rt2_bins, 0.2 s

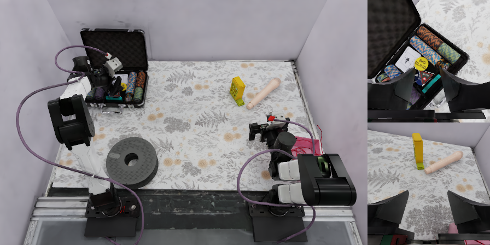R 320 -290 95, 98 11 -15, 13 -99 9, 91. L 530 338 113, 61 -57 -55, -75 -63 -19, 61. Camera -181 22 943, 51 1 -86, 0 -100 -2

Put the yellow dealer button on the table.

0 128 128 128 128 128 128 1 141 132 126 136 132 114 85
